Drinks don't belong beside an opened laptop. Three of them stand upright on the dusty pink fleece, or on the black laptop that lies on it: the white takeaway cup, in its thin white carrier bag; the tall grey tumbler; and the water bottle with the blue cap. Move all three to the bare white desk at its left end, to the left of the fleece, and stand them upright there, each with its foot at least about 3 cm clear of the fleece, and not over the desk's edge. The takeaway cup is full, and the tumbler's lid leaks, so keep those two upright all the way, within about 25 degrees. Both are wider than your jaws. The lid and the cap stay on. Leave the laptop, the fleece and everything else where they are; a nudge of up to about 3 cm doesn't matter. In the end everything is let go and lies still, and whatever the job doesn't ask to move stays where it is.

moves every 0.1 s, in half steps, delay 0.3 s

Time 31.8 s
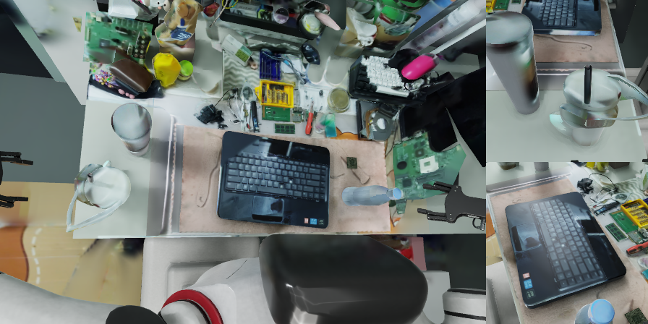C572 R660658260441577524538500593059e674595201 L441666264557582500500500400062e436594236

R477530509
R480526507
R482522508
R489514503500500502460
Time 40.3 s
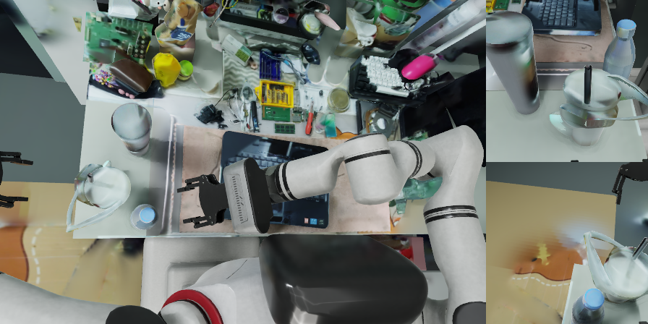C572 R514648252437576486478500597051e615602272 L441666264557582500500500400062e436594236

hold
hold
hold
hold
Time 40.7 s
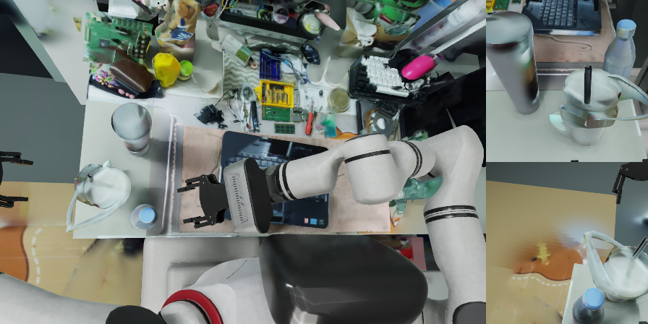C572 R514648252437576486478500597051e615602272 L441666264557582500500500400062e436594236

hold
hold
hold
hold
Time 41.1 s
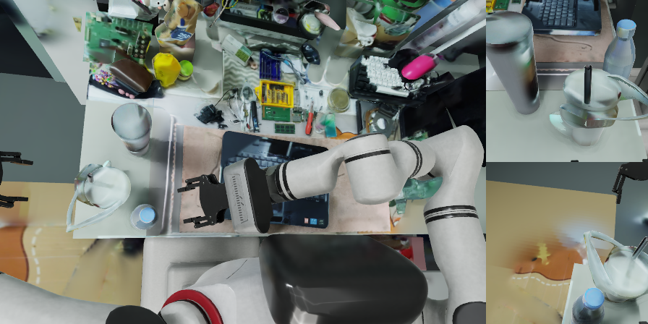C572 R514648252437576486478500598051e615602272 L441666264557582500500500400062e436594236

hold
hold
hold
hold
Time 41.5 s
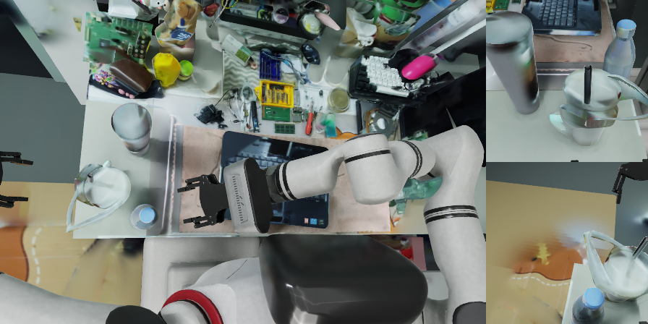C572 R514648252437576486478500598051e615602272 L441666264557582500500500400062e436594236

done
